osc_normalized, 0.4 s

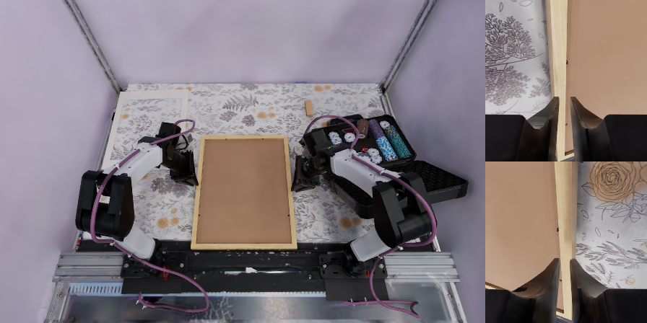R 249 -147 53, 19 34 -92, -1 -94 -35, 13. L 269 198 58, 18 -34 -92, 1 -94 34, 12. Camera -176 8 954, 50 2 -86, 1 -100 -2

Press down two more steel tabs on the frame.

[0.070, -0.005, -0.018, 0.011, -0.004, -0.001, 0.73, 0.082, 0.002, -0.019, -0.008, -0.003, 0.003, 0.73]
